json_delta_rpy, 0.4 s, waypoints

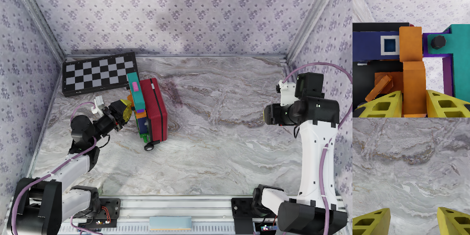R 242 -334 257, 47 1 -88, 2 -100 0, 45. L 307 163 221, 71 -70 2, -1 2 100, 20. Camera -170 -2 953, 50 0 -86, 0 -100 0

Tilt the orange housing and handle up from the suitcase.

{"right": {"position": {"x": 0.2, "y": 0.0, "z": 0.2}}, "left": {"position": {"x": -4.0, "y": 1.4, "z": -6.0}, "rotation": {"roll": 1.3, "pitch": 0.3, "yaw": 0.5}, "grip": 0.08}}
